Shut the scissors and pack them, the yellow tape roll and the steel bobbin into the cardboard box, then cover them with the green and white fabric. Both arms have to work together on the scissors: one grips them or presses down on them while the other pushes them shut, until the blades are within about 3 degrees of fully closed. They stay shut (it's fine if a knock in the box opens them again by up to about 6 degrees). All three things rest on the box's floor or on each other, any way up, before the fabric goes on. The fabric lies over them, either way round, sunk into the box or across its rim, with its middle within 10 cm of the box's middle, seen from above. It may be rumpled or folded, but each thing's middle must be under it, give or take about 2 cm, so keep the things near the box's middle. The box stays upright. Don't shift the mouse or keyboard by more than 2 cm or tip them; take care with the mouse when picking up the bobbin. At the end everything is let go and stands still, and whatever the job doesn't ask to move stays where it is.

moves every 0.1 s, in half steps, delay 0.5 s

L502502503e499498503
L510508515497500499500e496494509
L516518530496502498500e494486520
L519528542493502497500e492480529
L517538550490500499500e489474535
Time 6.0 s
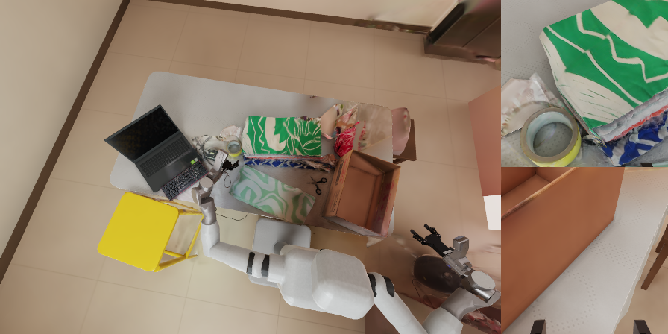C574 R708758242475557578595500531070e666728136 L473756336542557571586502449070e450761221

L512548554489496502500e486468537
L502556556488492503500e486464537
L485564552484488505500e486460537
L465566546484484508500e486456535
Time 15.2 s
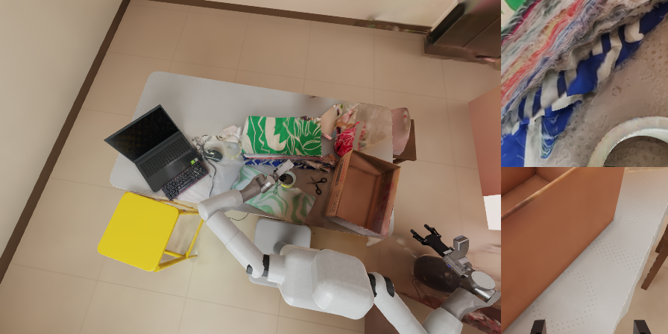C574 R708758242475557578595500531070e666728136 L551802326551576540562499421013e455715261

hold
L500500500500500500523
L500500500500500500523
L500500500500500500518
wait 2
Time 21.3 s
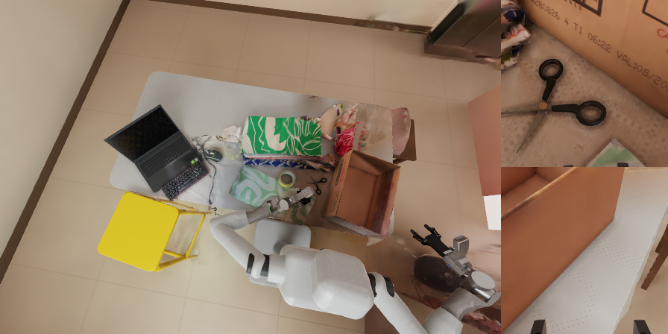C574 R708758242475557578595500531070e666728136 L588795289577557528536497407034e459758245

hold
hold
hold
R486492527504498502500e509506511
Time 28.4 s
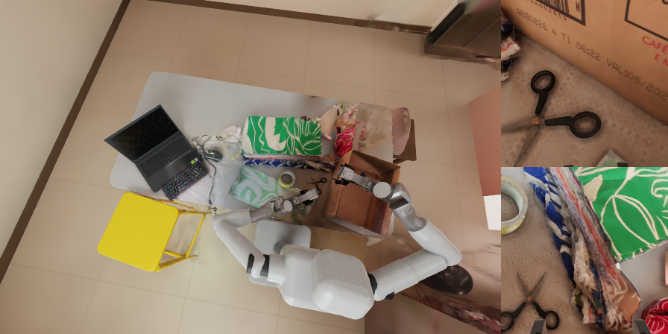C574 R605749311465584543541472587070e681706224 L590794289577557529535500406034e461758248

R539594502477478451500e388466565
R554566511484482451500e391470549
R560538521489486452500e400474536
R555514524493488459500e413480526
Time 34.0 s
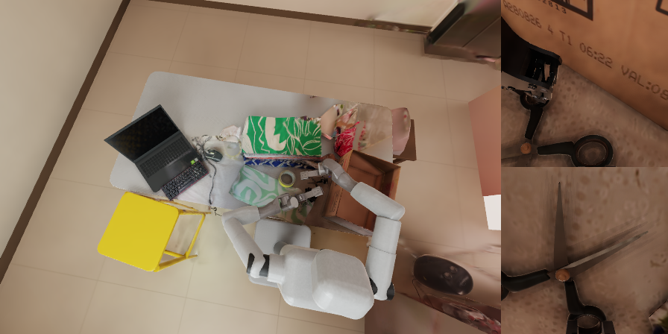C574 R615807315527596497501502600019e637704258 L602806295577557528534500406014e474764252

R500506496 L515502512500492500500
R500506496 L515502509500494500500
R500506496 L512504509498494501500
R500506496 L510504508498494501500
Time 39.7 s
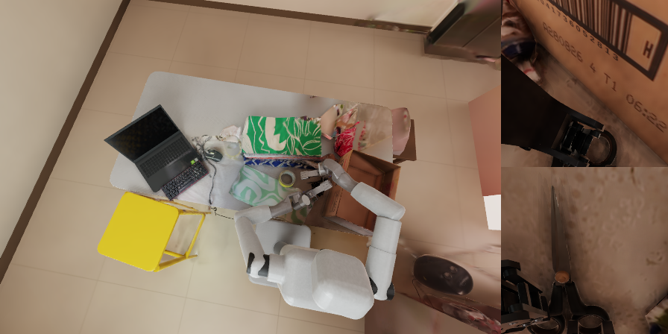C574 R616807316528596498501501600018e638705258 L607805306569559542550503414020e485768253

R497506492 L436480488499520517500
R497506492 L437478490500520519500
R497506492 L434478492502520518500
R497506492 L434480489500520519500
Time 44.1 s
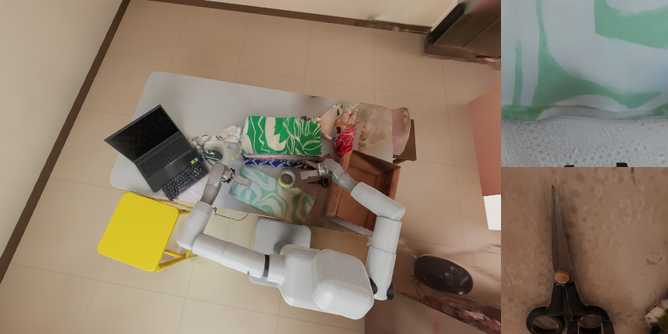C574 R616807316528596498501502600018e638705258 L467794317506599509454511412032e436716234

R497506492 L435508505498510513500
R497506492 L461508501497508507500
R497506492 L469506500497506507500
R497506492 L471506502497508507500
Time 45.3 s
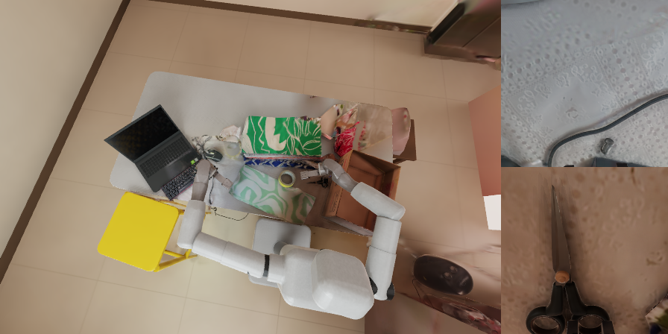C574 R616807316528596498501502600018e638705258 L438795321490599511441503419032e437715234

R497506492 L495508496498504504500
R497506492 L499508494e501490506
R497506492 L503508493e501490506
R497506492 L504502495
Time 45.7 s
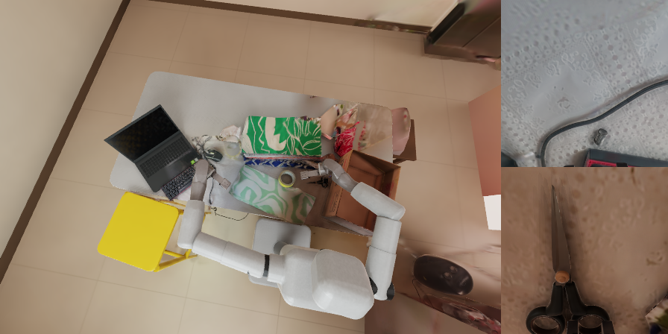C574 R616807316528596498501502600018e638705258 L435795322489599511440502420032e437715235

R497506492 L508502497
R497506492 L507504496
R497506492 L507506496
R497506492 L505504497
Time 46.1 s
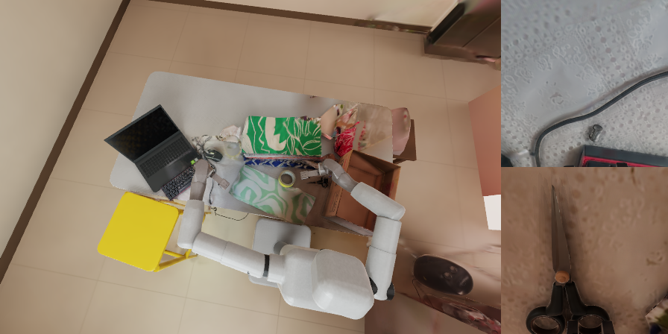C574 R616807316528596498501502600018e638705258 L433796321488599511439501420032e437714235

R497506492 L503502498
R497506492
R497506492
R497506492
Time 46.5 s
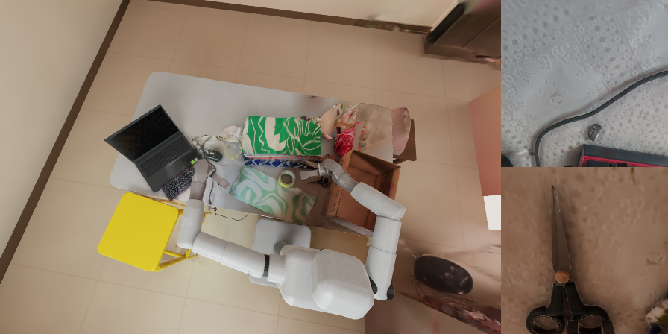C574 R616807316528596498501502600018e638705258 L434796321488599510439501421032e437714235

R497506492
R497506492
R493494493
R490482492498498504500
R488472496499498506500
R494474506
R487486501503498505514
R478496490504496510514
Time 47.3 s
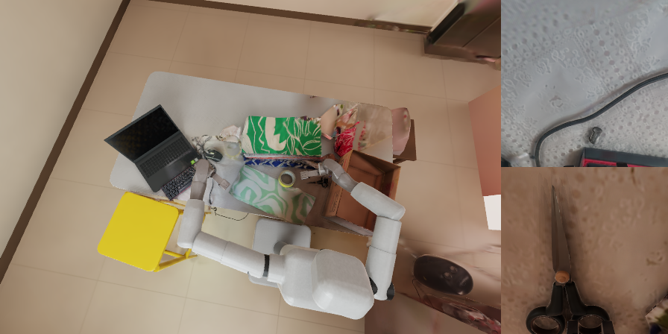C574 R616807315528596498501502600018e638704258 L434796321488599510439500421032e437714235

R475498490504498510509
R476498491504498510513
R476500491504496510511
R481502493503498508507
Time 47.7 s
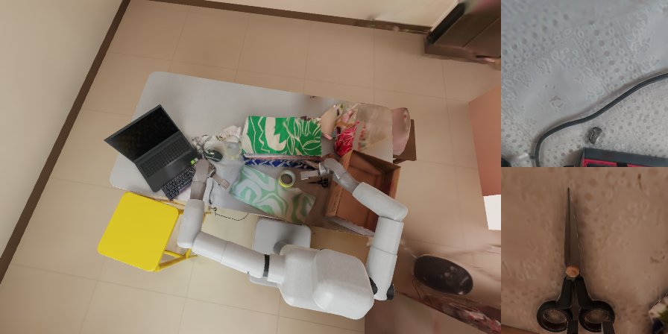C574 R612804313524597498498503600026e640702257 L434796321488599510439500421032e437714235

R491510496
R494516499
R497518499
R498514501
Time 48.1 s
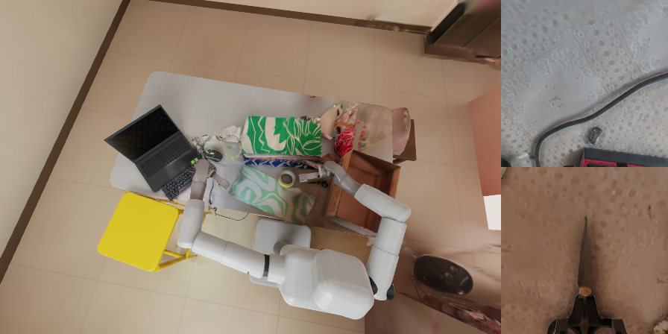C574 R608805311518598500496501600041e642703257 L434796321488599510439500421032e437714235

R499512503
R500506504501500502460
R501504502501500502460
R501504502500500500471
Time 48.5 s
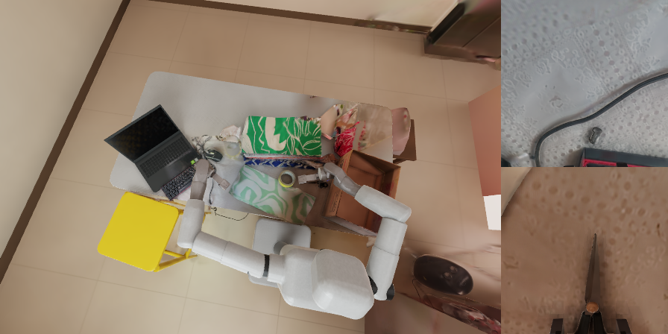C574 R607807310516599500496501600042e643704257 L434796321488599510439500421032e437714235

R503502501502500499475
R503502501502500499475
R503502501500500500475
R497490502
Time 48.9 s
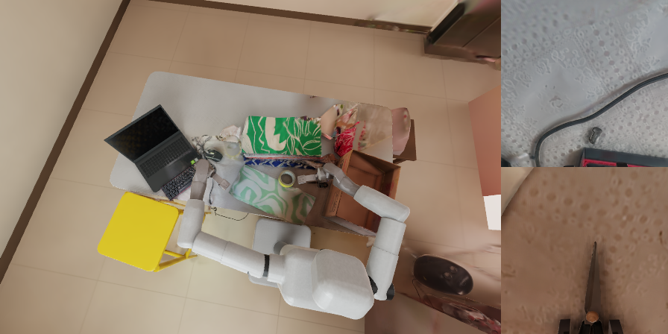C574 R606809310516599500496500600027e643705257 L434796321488599510439500421032e437714235

R493480504
R489470509
R487466513e486472500
R487464513e486472500
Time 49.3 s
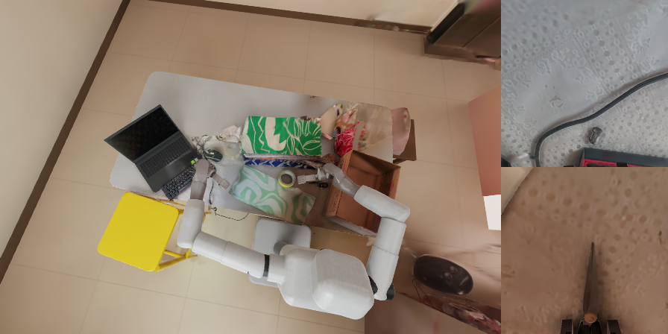C574 R606809310516599500496500600027e643705257 L434796321488599510439500421032e437714235

R496476512
R501488509
R500494504
R502494503
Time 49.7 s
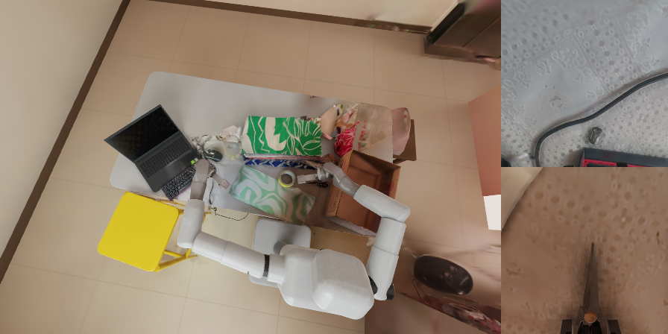C574 R604804310515599499496501600027e642703257 L434796321488599510439500421032e437714235

R502496503
R501496502
hold
hold
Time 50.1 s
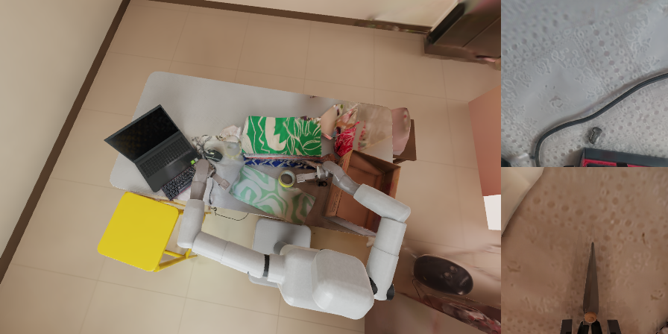C574 R603803311516599500496501600027e641701257 L434796321488599510439500421032e437714235

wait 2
R499490506503496501490e503494498
R495464515507484503490e511476491
R490428525511470507490e521452480
R487392529517458508490e528430469
R487366525520448506490e534418456
R485352514523442502490e536412445
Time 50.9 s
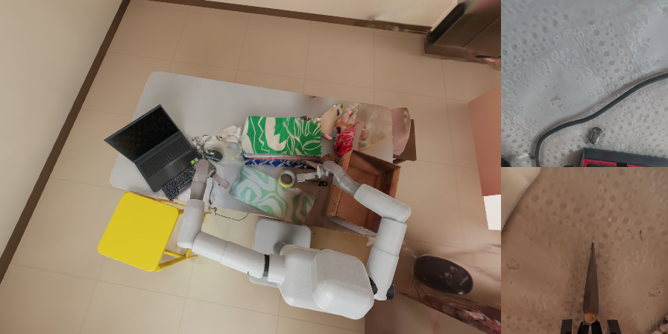C574 R604802312516599501495500600027e642698256 L434796321488599510439500421032e437714235

R485346498523438500490e535414436
R485352483523438495490e534420429
R490368473521444492490e531430429
R494390468519452488490e524444436
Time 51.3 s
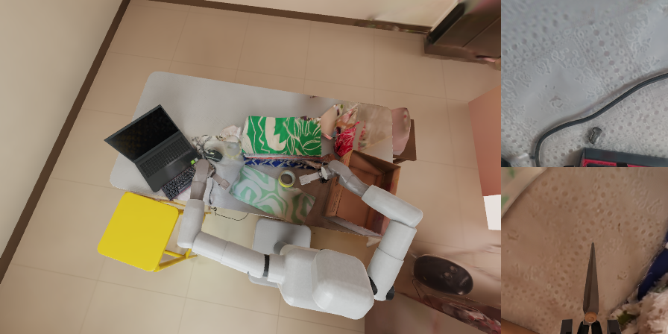C574 R601780316508598516462488592027e647686249 L434796321488599510439500421032e437714235

R496416472514464489490e519460448
R497448480507478493490e510476468
R499478494503490498490e505490485
R502494499
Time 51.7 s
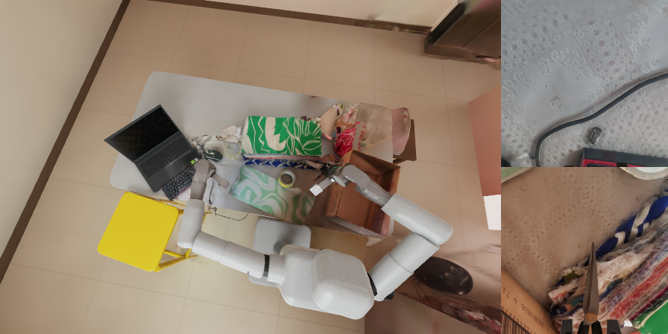C574 R598753312501595531427479565027e653673238 L434796321488599510439500421032e437714235

hold
hold
hold
hold
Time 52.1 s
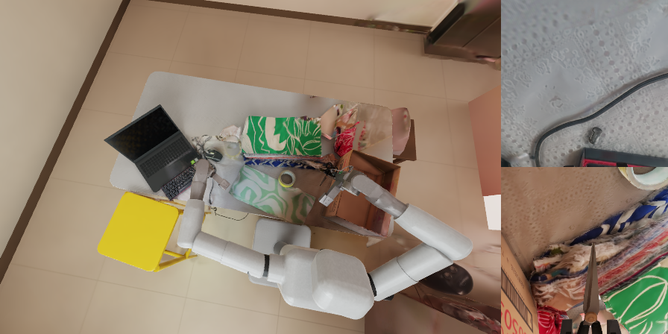C574 R598744309500593536418480554027e655667231 L434796321488599510439500421032e437714235

R515496505502500499490e507500493
R562484516506498499490e532506475
R621470524510498496490e563514449
R675466520510498494490e587528427
R702474503509498492490e593542411
R712490481506498494490e592556402
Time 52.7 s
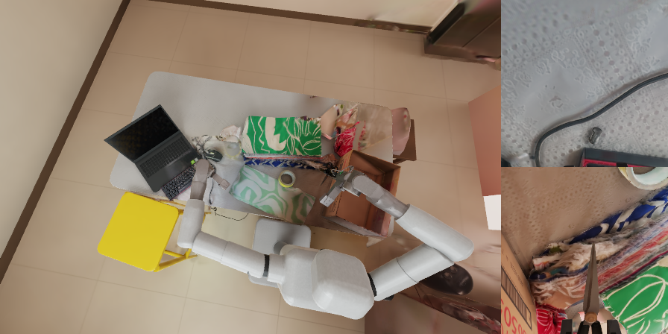C574 R601744310501593537417480552027e659668227 L434796321488599510439500421032e437714235

R698510459501498494490e581566403
R668528447498498497490e564570413
R624534449494498499490e546562434
R572526464e526540458
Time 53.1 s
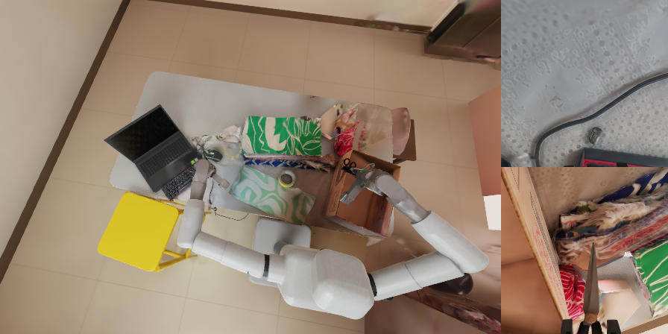C574 R635739312504590543414482547027e672675215 L434796321488599510439500421032e437714235

R529510486e510516482
R505500497
hold
hold
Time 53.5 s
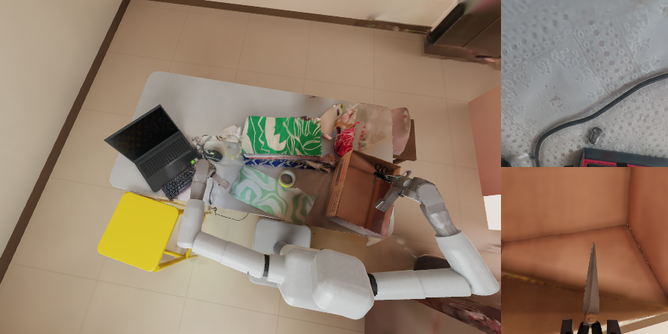C574 R664743304506591542412486545027e683683202 L434796321488599510439500421032e437714235

hold
R499526503496500500490e497498511
R500590507485500502490e493496538
R504674502472502501490e485500571
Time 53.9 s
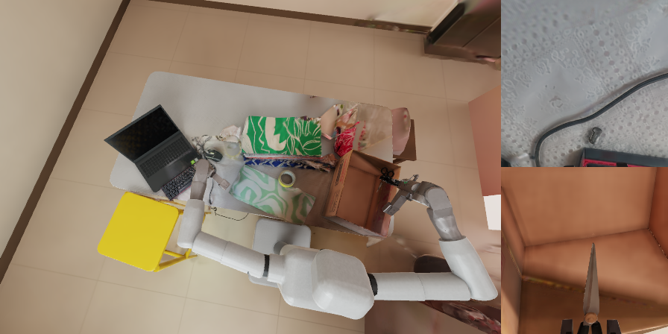C574 R667745302506591541412485545027e685687201 L434796321488599510439500421032e437714235

R506732482462500500490e478510594
R505748459461496498490e475524603
R507718446465494496490e474532591
R503648451475494497490e480526562
R500566474490498499490e487508529
R500518493e491492512
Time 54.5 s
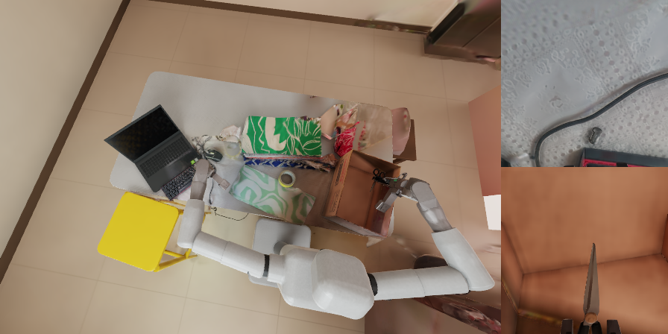C574 R667772303504596529412490547027e683688209 L434796321488599510439500421032e437714235

Re489486509
Re489484512
Re489484512
R500510500
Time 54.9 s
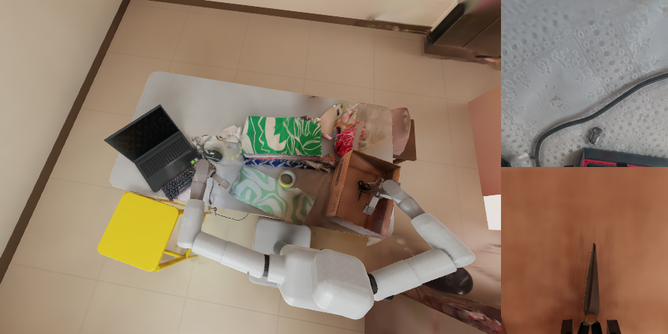C574 R668801295505599513411499545027e681693221 L434796321488599510439500421032e437714235

R500518500
R500520500
R498518501e513536494
R498510501e517542489
R496512498
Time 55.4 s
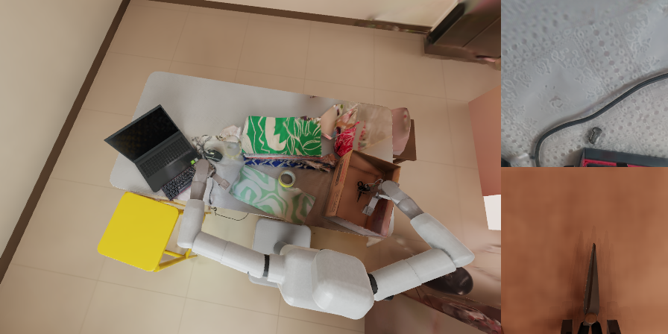C574 R668802295505599513411498545027e681694221 L434796321488599510439500421032e437714235

R497512499
R500508500
R501504502500500500516e507524493
R499500503500500500516e507522493
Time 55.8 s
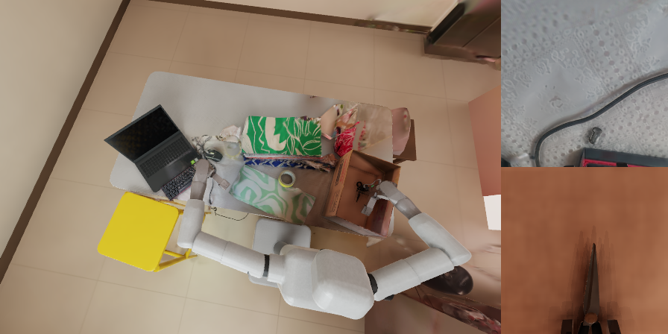C574 R668806295505599513411499545027e682698221 L434796321488599510439500421032e437714235

R499502498498500501514
hold
hold
hold
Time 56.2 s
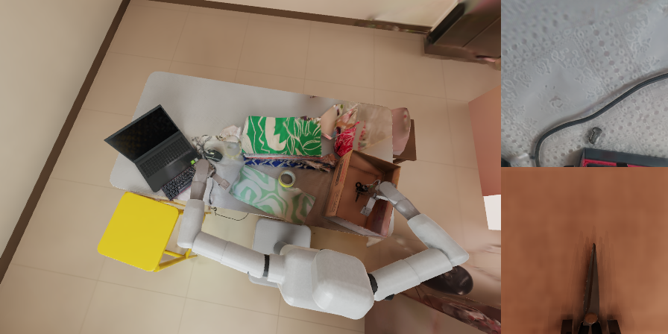C574 R668807296506599513411499545033e683701220 L434796321488599510439500421032e437714235

hold
R501488502
R500476500
R499468503e510510482
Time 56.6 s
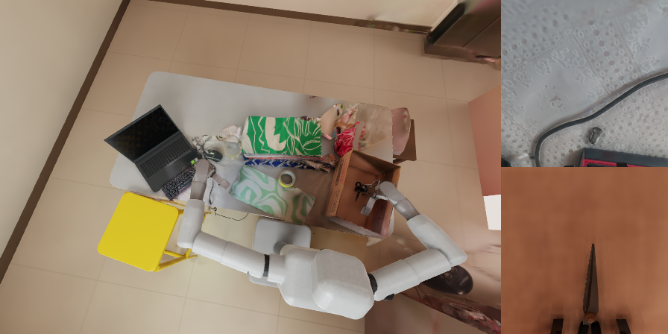C574 R668807295505599513410499545041e684703220 L434796321488599510439500421032e437714235

R498470504e512516481
R496488500
hold
hold
hold
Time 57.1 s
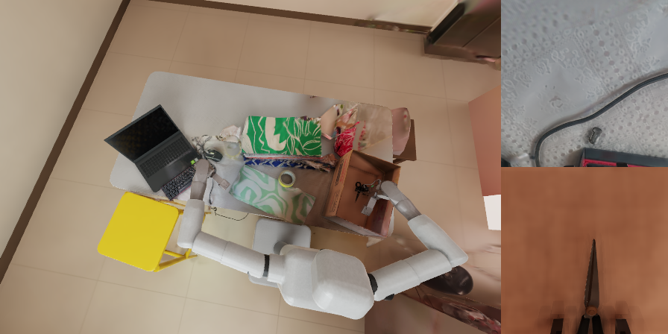C574 R669803295506599512410500544041e684703219 L434796321488599510439500421032e437714235

hold
R490474518503498501500e495492508
R461402569507490500500e480468532
R417308625516478499500e458436557
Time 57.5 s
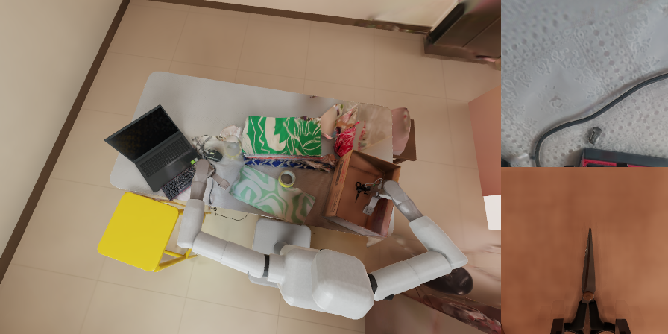C574 R668801296505599513411499545041e684703218 L434796321488599510439500421032e437714235

R373236645526466500500e436412568
R412324590521476499500e458440538
R406326568521474499500e452438530
R393318548515470498500e444432530
R394326545521472499500e448438523
R455422519511488498500e476472508
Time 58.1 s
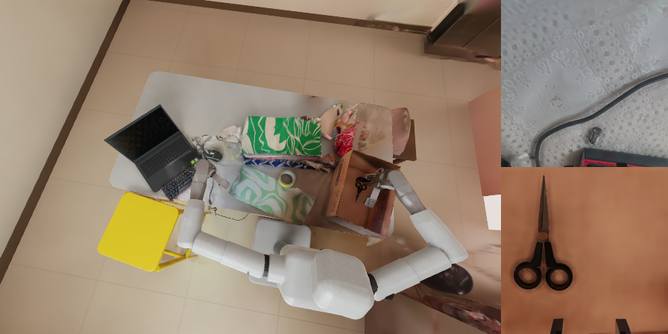C574 R651767315501598522405495530041e677694226 L434796321488599510439500421032e437714235

R493482504
hold
hold
hold
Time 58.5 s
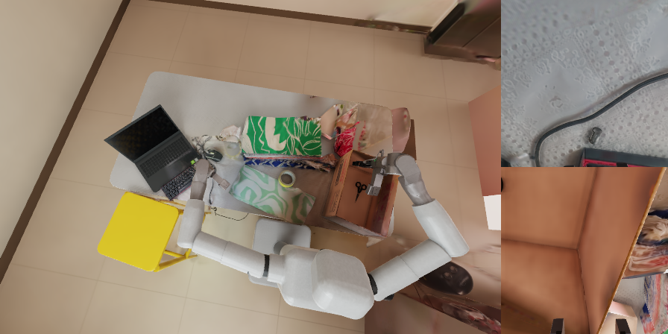C574 R633737323497595532401493512041e669684231 L434796321488599510439500421032e437714235

R488510503e494502509
R454544512496504498500e473510533
R404594520488506496500e445524567
R357640516482504494500e417542594
R325672498482504494500e397562599
R303686472481502496500e386580592
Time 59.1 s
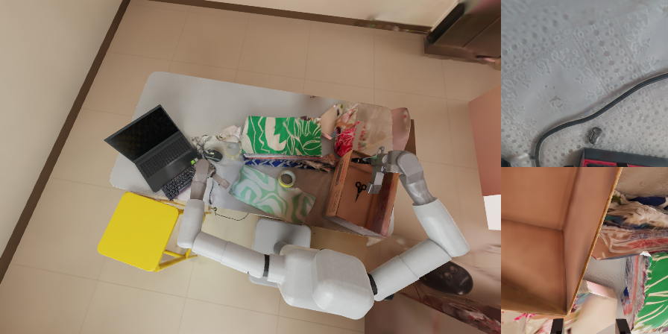C574 R632736324498595533401494512041e665683235 L434796321488599510439500421032e437714235

R296682445480500498500e382590578
R312660429484500501500e389588557
R349622427488500503500e412572533
R402576445492500503500e445548518
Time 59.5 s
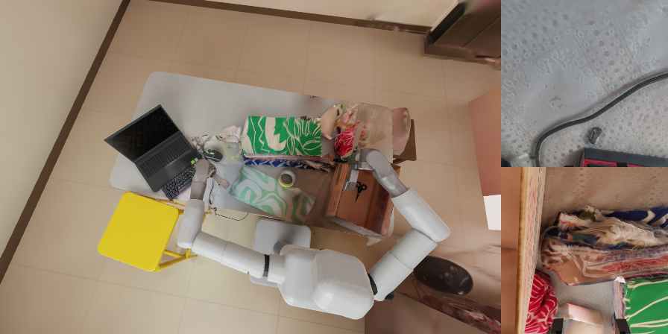C574 R608759328503597525402498519041e653690247 L434796321488599510439500421032e437714235

R459532476e478522507
R491508494
hold
hold
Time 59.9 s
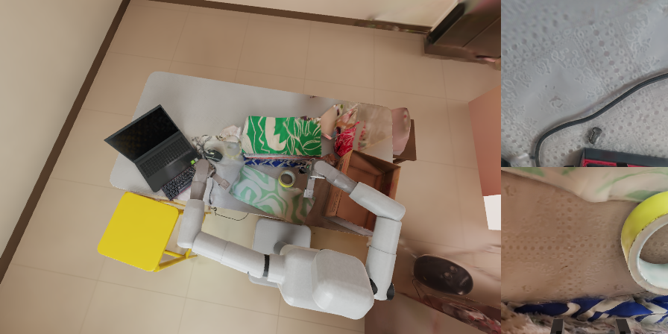C574 R572790316504599515402500521041e634703259 L434796321488599510439500421032e437714235

hold
R497510507500500500494
R495520510500500500494
R495528508
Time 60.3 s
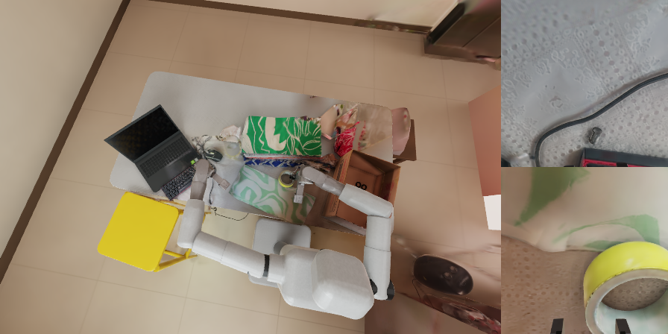C574 R567794314503599514402500521041e628708261 L434796321488599510439500421032e437714235

R499530503e484496501
R499528503e484492501
R504514507
R503512505
R501516502
R500520500
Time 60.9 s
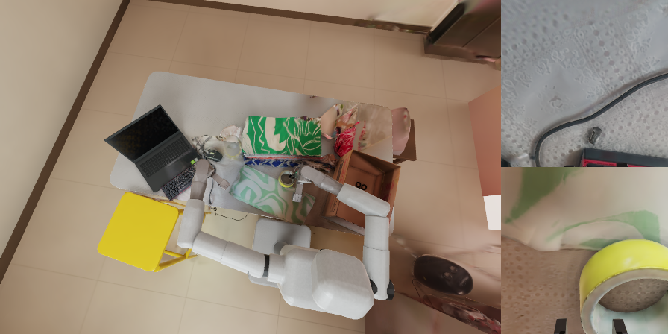C574 R566799315502599513402499521036e627709261 L434796321488599510439500421032e437714235

R500520500
R501518502
R502514499
R502508499500498500465
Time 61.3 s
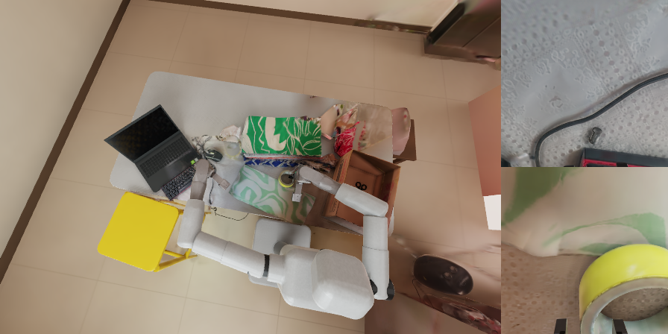C574 R566801316503599514402500521036e625709261 L434796321488599510439500421032e437714235

R500504500500498500465
R502504499500500500477
R502502499500500500490
R502502499500500500490
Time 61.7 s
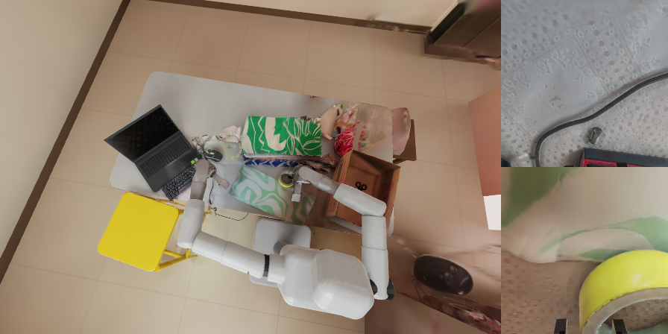C574 R566804316503599514402500521036e624710261 L434796321488599510439500421032e437714235

R502502499500500500490
R502490499
R500478500
R499468503
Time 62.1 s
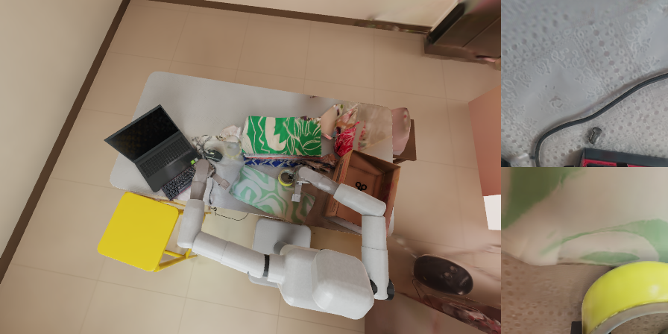C574 R566804316503599514402500520012e625710261 L434796321488599510439500421032e437714235

R498466504
R498478504e496480498
R498488504e493484500
R500494504
R498494504
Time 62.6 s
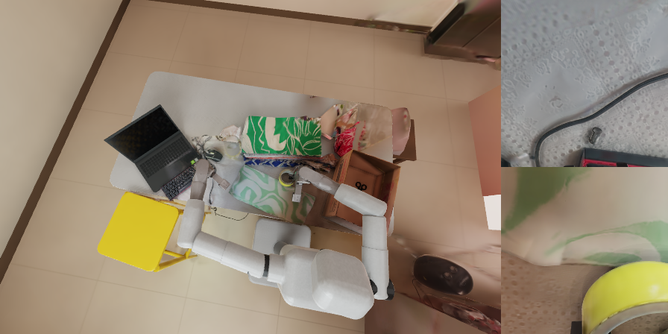C574 R567802316503599514402500520012e625709261 L434796321488599510439500421032e437714235

R497496502
R497496502
R498496501
hold
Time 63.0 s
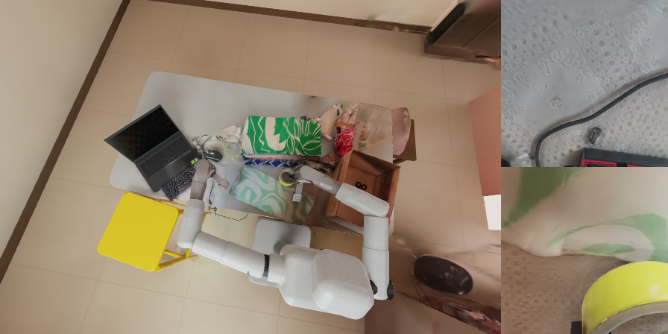C574 R567800316503599514402500520012e625707261 L434796321488599510439500421032e437714235

hold
hold
hold
R508486502500502500490e506490499
R535452507502508499490e530464491
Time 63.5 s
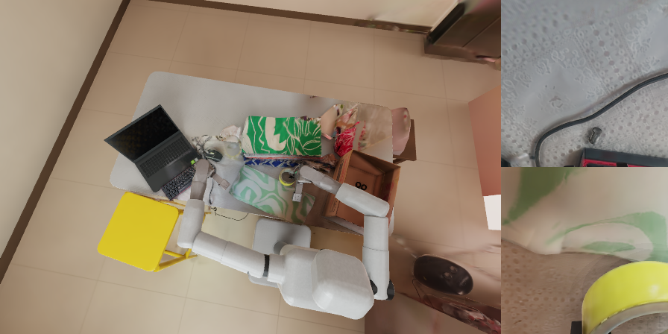C574 R567799316503599514402500520012e626705261 L434796321488599510439500421032e437714235

R570406506508514497490e560428479
R595364497513518499490e587396458
R604342478514520500490e600380433
R605336456514522500490e600382412
R592348436513520502490e595398399
R574372426512516504490e584420396
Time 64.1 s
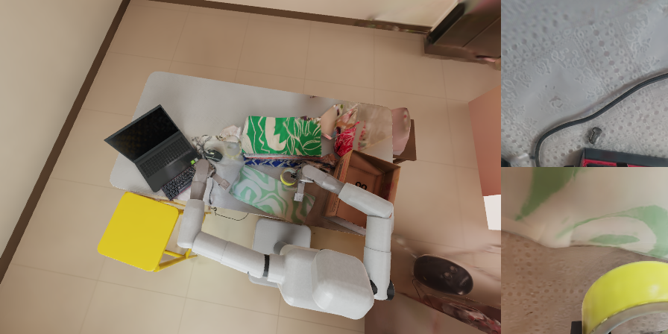C574 R572791316504599515403500525012e631698257 L434796321488599510439500421032e437714235

R555406433511512503490e563444409
R535444454507508500490e538468441
R516478481e516488473
R507496496
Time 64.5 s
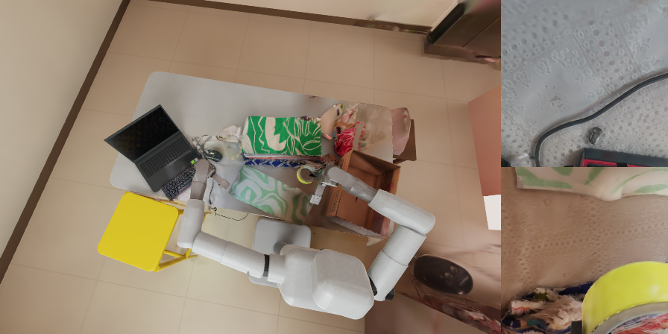C574 R591760307505597522408496539012e648679245 L434796321488599510439500421032e437714235

hold
hold
hold
R527494509501502502490e513500487
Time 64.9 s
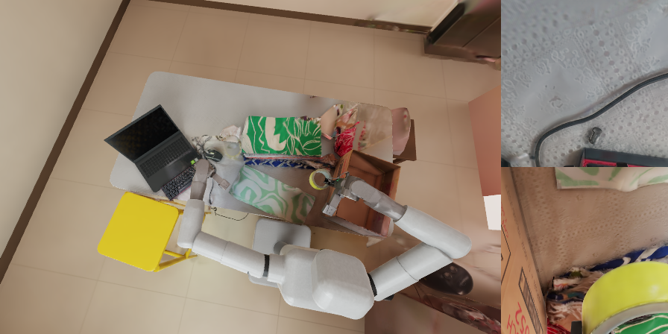C574 R598747297505596527411492544012e658670231 L434796321488599510439500421032e437714235

R595480528502508503490e544502456
R677466538504518507490e574508418
R728464525506524513490e589520390
R727478498504522518490e587536382
R687496475503518520490e571544399
R616506475500510514490e543534433
